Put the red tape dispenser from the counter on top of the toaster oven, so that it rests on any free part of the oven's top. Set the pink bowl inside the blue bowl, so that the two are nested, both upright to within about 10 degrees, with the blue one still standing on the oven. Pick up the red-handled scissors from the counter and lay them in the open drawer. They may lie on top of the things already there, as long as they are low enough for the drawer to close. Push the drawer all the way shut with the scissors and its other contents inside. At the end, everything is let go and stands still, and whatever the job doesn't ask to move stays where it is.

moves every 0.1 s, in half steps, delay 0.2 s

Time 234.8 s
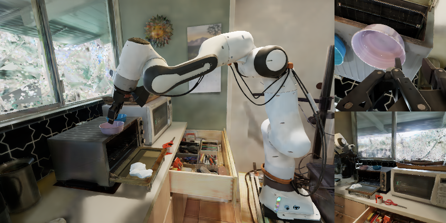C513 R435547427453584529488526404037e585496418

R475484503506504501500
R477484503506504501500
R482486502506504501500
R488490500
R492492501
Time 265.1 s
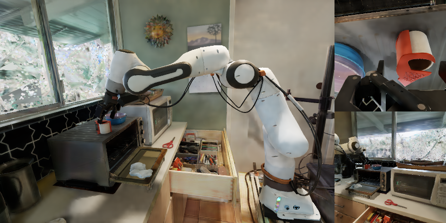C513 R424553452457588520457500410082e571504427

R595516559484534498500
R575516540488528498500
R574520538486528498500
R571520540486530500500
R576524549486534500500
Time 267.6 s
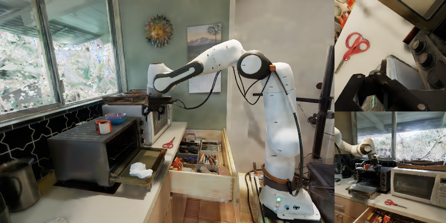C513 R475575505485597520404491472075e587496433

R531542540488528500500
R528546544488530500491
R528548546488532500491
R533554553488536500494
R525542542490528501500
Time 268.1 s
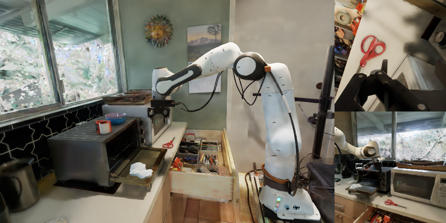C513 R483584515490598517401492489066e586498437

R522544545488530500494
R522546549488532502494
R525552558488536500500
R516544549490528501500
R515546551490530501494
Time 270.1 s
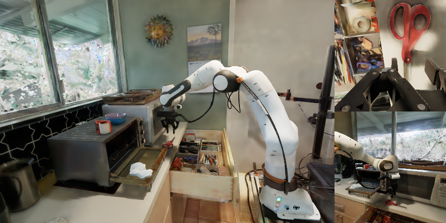C513 R501611545501600504408500539047e575511454

R496512514496512503500
R493508509496510503500
R491504505497508504500
R490502503498508502500
R492502503498508502500
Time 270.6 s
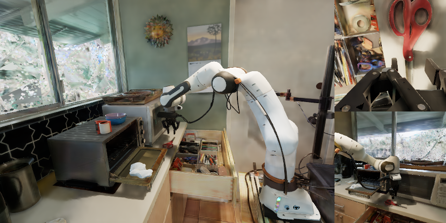C513 R502613546501600503409500541047e574513455

R492502503498508502500
R492502501498506502500
R496502501
hold
hold
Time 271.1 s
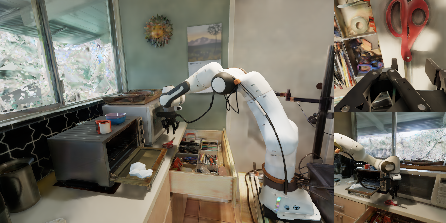C513 R501613546501600502410500544047e574513456

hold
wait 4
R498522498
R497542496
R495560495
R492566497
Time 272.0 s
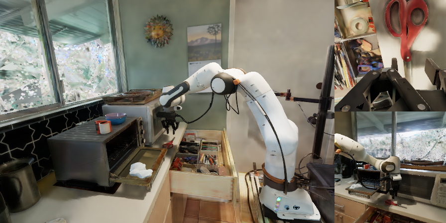C513 R501615547501600501410500545047e573514457

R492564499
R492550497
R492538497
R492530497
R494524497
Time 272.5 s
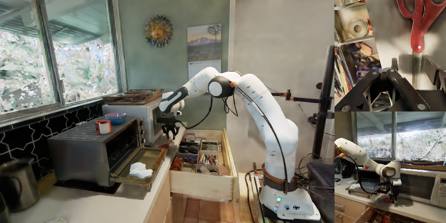C513 R501625547502600500411502545047e571518458

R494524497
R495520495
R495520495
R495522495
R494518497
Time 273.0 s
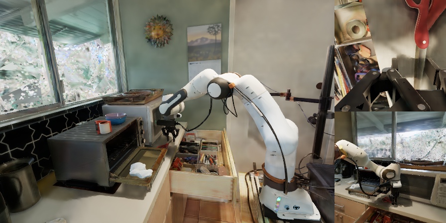C513 R501629547502600500411502545047e570519459

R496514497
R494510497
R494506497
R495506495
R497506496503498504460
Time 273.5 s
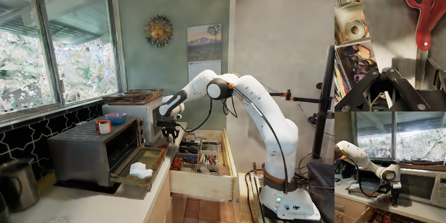C513 R501630547502600500411502545047e569520459

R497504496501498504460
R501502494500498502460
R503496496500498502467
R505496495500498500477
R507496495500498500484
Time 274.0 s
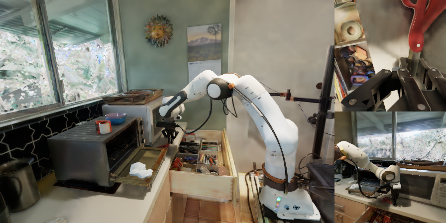C513 R500631547500600502411499545016e569520459

R507496495498500500484
R504496497498500500484
R502496498
hold
hold
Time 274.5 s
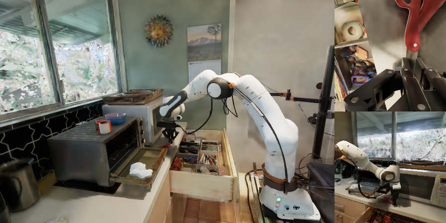C513 R501631546500600502410499545016e570519459

hold
hold
hold
hold
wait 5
R498500502502500500528
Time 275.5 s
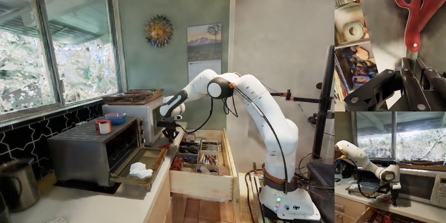C513 R501631546500600501411500545016e570519459

R498500502502500500528
R498500502502500500528
R498502502500500500519
R498504502500500500509
R498504500
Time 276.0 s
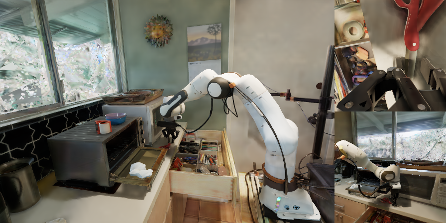C513 R501630546500600501411500545044e570519459

R498504500
R498504500
hold
R500504502
R500504502
R500504502
R495488491500506500500
R489470478500512500500
R481470461500518500500
R477470446500520498500
R481476443500518498500
R492484453500514498500
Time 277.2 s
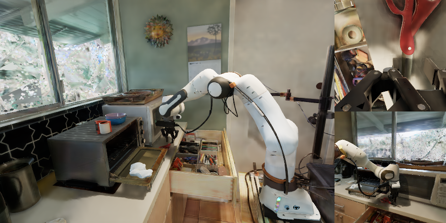C513 R497628543500600501413499549044e570518458

R503496462500512498500
R510502471500510498500
R511506475502510498500
R509506477502508498500
R507502481504508499500
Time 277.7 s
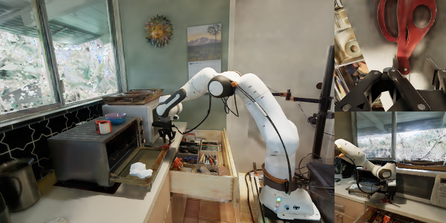C513 R494629536500600500415500553044e569517455

R506504487504506501500
R507506491504506501500
R509508495504506501500
R508504497504506501500
R506500497504506501500
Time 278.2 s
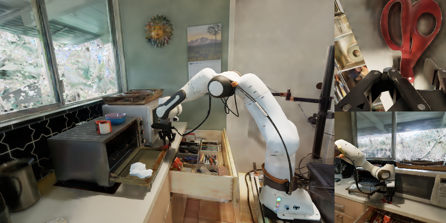C513 R494631534501600500416501554044e568517454

R504498499504506501500
R504498499504504501500
R504498499504504501460
R504498499504504501460
R504496499504504501460
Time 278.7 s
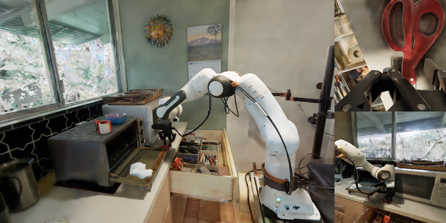C513 R494631534501600500416501555035e568516454

R506496497502504500470
R506496497502502500475
R504496497502500500476
R502496498500500500476
hold
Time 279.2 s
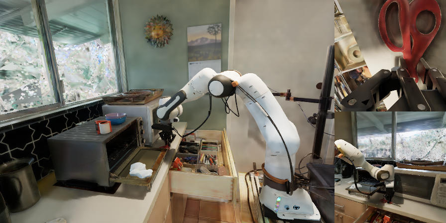C513 R495631534501600502417500556024e569516453

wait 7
R510480503
R521458507
R549458511500496500490
R577464512
R599476511498492498490
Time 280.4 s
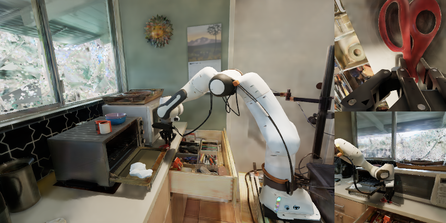C513 R497627536500600502418499557024e571513452

R582488503498492498490
R582496503498492498490
R584502505500490500490
R593506511502490500490
R575506510502490500490
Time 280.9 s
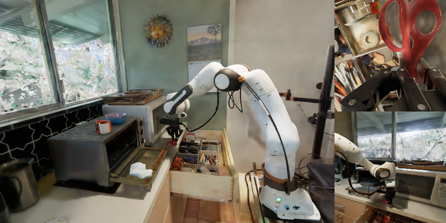C513 R511624538501600501417500556024e577509451

R577510510502490500490
R579514511502490500490
R587518514502488500490
R571514512502490500490
R571520512504490501490
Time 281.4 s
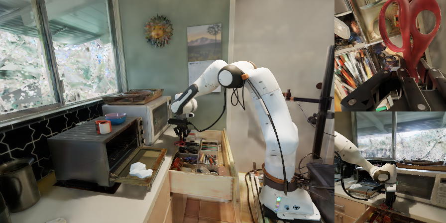C513 R527627541501600500416501554024e582505451

R573526514504490503490
R581534515504490503490
R565528511502490502490
R563532512502490502490
R561538514502490502490
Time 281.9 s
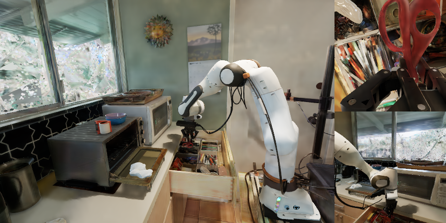C513 R541633543502600501414501551024e585504452

R568546517502490502490
R554538515502492502490
R554548517502492502490
R554558521502492502490
R559568524502492502490
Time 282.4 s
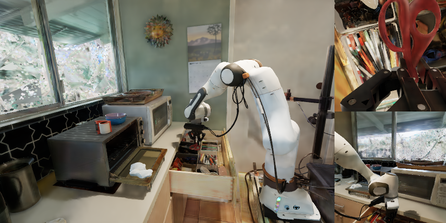C513 R552639545501600501413501549024e587505455

R565578527502492502490
R567582529502492500490
R555574528502492500490
R547574524502490500490
R537572523502490502490
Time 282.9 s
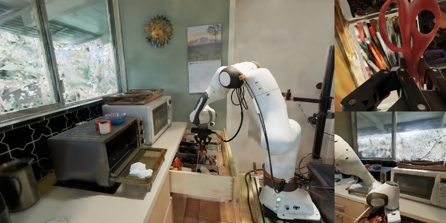C513 R564649548501600501412501547024e587508460

R528564520502492502490
R522560517502494502490
R514554518502494502490
R508550517502494502490
R506544517502494502490
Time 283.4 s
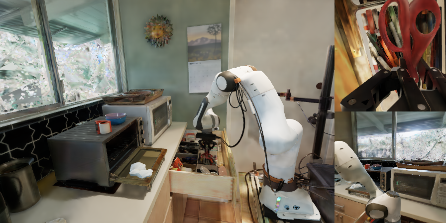C513 R571659549502600501411501546024e586513465

R502540518502494502490
R498536518501494504490
R494534517501494504490
R494534517502496502490
R494536517
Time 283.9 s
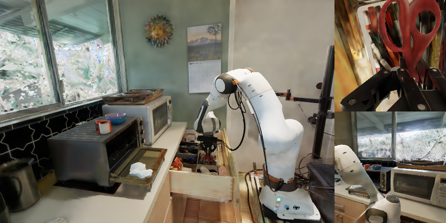C513 R572664549501600501411501545024e586515468

R494532517
R494526517
R494520517
R494516517
R496514514
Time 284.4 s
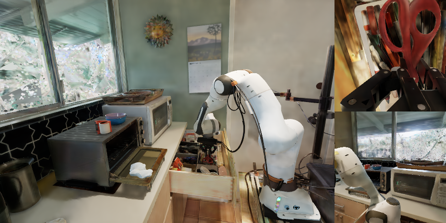C513 R572666549502600501411501545024e585517470

R499512510502496502518
R499506506502498502518
R500502502500498500518
R500498498500500500510
R499498496
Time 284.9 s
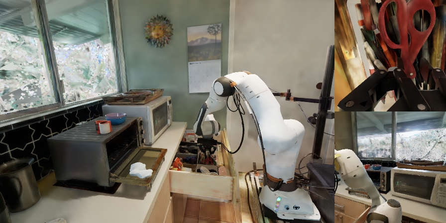C513 R572668552500600502410499543042e585519471

R501498496
R501498496
R501498496
R501498496
R501498496
R501498496
R501498496
R501498496
R501498496
R501498496
R501498496
R501498496
R503498496
R502498498
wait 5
R502470498
R502446498
R515406494502492502500
R528378488503482504500
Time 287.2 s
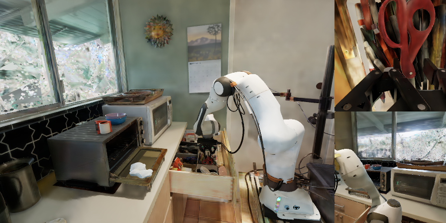C513 R572665552500600503410499544042e587515468

R556368477507468509500
R579370468509458511500
R596390460510450513500
R607408458512446514500
R602432461512448514490
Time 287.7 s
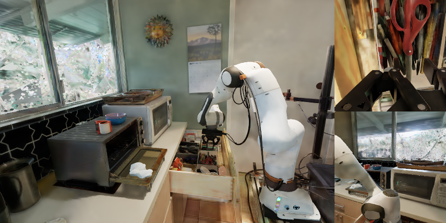C513 R583644550493599508404491526042e597504458

R591450466514450514490
R568466475513460512493
R565478481513460510489
R569484483515460510489
R566488489513462510493
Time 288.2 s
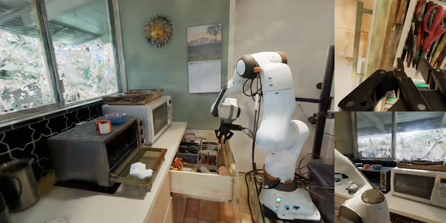C513 R600636544483598511402483500025e609496449

R574494490513460510490
R580498489515458512490
R566500493513464510489
R563512494513460512491
R559522496515456512492
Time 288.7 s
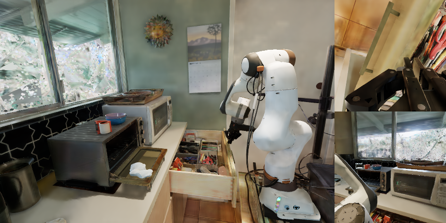C513 R614636541473596513405477477011e613495448

R544522500511464510492
R533538507511468508500
R520548513509470505500
R512554518509472505500
R511554522507474505500
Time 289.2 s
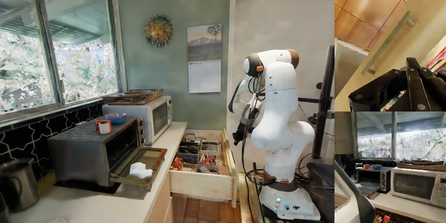C513 R619639538465593513413473459002e616496450

R511540526506482503490
R508534527506484503497
R504530527506486503498
R502530527506488503500
R503530525504488503500
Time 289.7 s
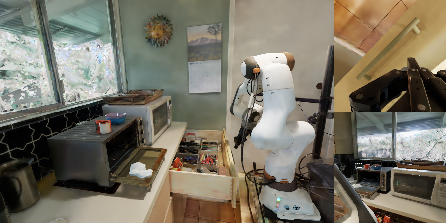C513 R620645537461592512418472450000e616498455

R503532525504488503500
R503532525504488503500
R505526525504490501500
R507522525504492501500
R507516523504494501500
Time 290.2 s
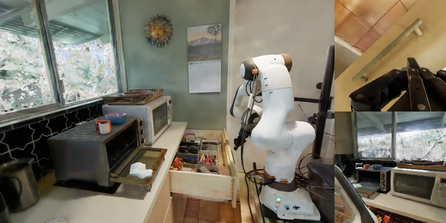C513 R619648538460591511421472445000e616500458

R507512523
R509512523
R509512521
R508512519
R504510513
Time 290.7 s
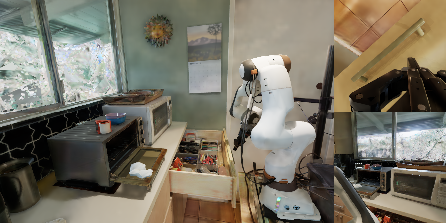C513 R619649539460591511422472444000e616501459

R501506506
hold
hold
R498496498
R498496498
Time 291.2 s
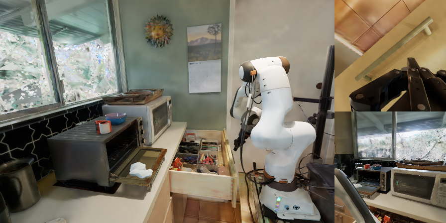C513 R620651541459591511423472443000e616502462

R498496498
R498496498
R498496498
R498496498
R498496498
R498496498
R482496502
R463496507
R438496514
R419496519
R410498526
R401498529
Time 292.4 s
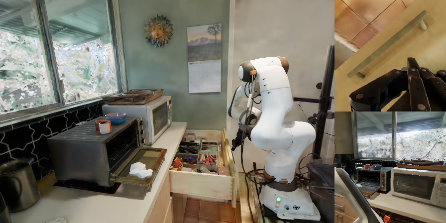C513 R613650542458590511424472442000e615503462

R384498535
R403498529
R399500531
R401502533
R402508535
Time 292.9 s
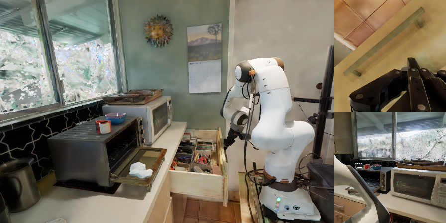C513 R598649545458590511424472441000e610503462

R427510531498506498500
R423512532498506498500
R419514533
R410514536501504496500
R425514532
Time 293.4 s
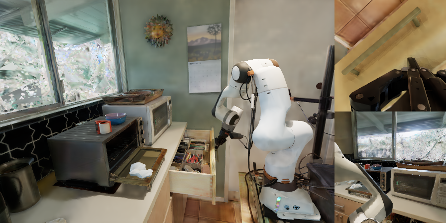C513 R584648548458590510424471442000e606504463

R417514535
R410514536
R402514539
R421514536
R414514537
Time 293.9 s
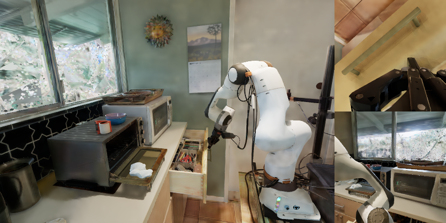C513 R569648552458590511424471442000e600506464

R410514538
R404516540501504496500
R423516534501504494500
R416516537
R410516536
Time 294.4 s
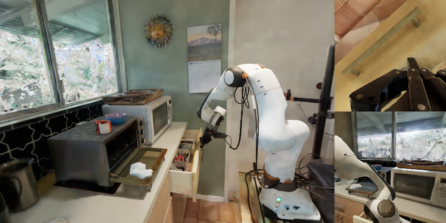C513 R555648556457590511424470443000e595509466

R404516540
R421516536
R414516537
R416516537
R421516536
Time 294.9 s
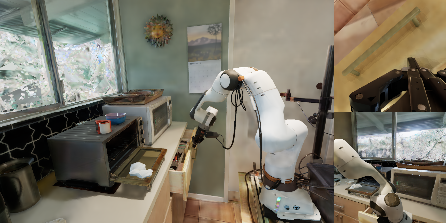C513 R541648560458590510423471443000e590513468

R427516533
R435516532
R450516528
R460516525
R467516522
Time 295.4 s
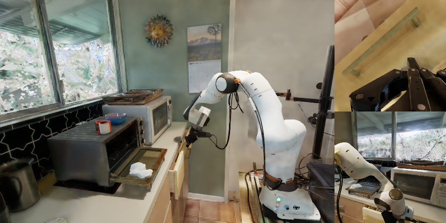C513 R530648563457590510423470443000e586516470

R473516521
R475516521
R477516519
R477516521
R475516521
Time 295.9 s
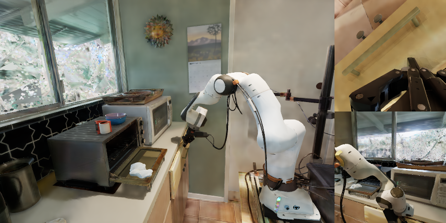C513 R526648564457590511423470443000e584518470

R479516519
R484516516
R486516514
R490516513
R492516513
